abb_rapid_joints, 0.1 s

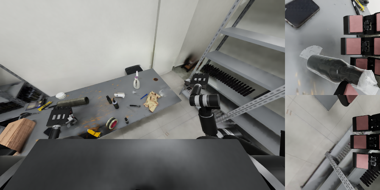R joints 130 -77 -110 -104 -39 73 18, 626 -487 322, 76 15 -63, 16 -99 -4, 40, tips -23 92 160, -33 131 159, -39 153 137, -35 171 109. L joints 109 68 80 97 118 -15 59, 420 671 125, 68 -42 -60, -51 -86 2, 15, tips -20 -100 155, -30 -129 147, -40 -129 108, -39 -149 83. Torso joints 10. Base. Camera 113 -3 867, 61 -1 -79, 0 -100 1
T_ROB_R: MoveAbsJ [129.6,-77.0,-109.6,-104.2,-39.4,73.3,18.4], vmax, fine, tool0;
T_ROB_R: g_MoveTo 39.5;
T_ROB_R: Set_thumb [-22.8,92.5,160.2];
T_ROB_R: Set_index [-32.6,131.0,159.3];
T_ROB_R: Set_middle [-39.4,153.3,136.6];
T_ROB_R: Set_ring [-35.1,170.8,108.9];
T_ROB_L: MoveAbsJ [108.8,68.2,80.0,96.8,118.2,-15.1,59.0], vmax, fine, tool0;
T_ROB_L: g_MoveTo 15.4;
T_ROB_L: Set_thumb [-20.5,-99.7,155.1];
T_ROB_L: Set_index [-29.7,-128.7,146.6];
T_ROB_L: Set_middle [-40.2,-129.3,107.8];
T_ROB_L: Set_ring [-38.9,-148.5,83.0];
Set_torso [10.4];
Set_base [0.0,0.0,0.0];

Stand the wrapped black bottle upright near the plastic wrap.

T_ROB_R: g_MoveTo 38.7;
T_ROB_R: Set_thumb [-23.0,92.7,159.5];
T_ROB_R: Set_index [-32.8,130.4,158.8];
T_ROB_R: Set_middle [-39.6,152.9,136.3];
T_ROB_R: Set_ring [-35.3,170.3,108.5];
T_ROB_L: MoveAbsJ [106.1,64.1,85.1,91.6,113.1,-28.8,49.0], vmax, fine, tool0;
T_ROB_L: g_MoveTo 14.2;
T_ROB_L: Set_thumb [-20.5,-99.7,154.9];
T_ROB_L: Set_index [-29.8,-129.3,147.1];
T_ROB_L: Set_middle [-40.0,-130.0,108.3];
T_ROB_L: Set_ring [-38.9,-148.2,82.8];
Set_base [-0.1,0.2,0.0];
